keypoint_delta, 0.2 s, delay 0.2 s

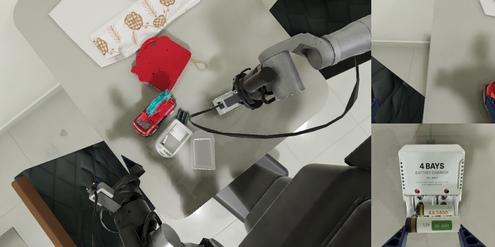R 195 755 135, -16 98 -8, -49 -1 87, 50. L -231 636 -114, -58 54 61, 73 2 68, 103. Camera 842, 0 100 4, 100 0 0

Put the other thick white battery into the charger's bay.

R495536498495499508506500489
